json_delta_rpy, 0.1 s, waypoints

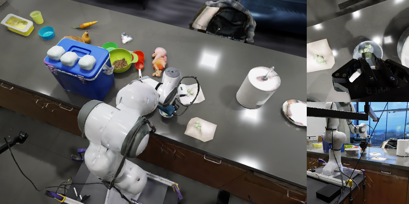R 448 -95 81, 0 0 -100, 33 95 0, 24. Camera -138 -203 1141, 49 16 -86, 32 -95 0

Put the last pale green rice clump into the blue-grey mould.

{"arm": {"position": {"x": -1.3, "y": 0.5, "z": -25.2}, "rotation": {"roll": -0.3, "pitch": -0.1, "yaw": 0.3}}}
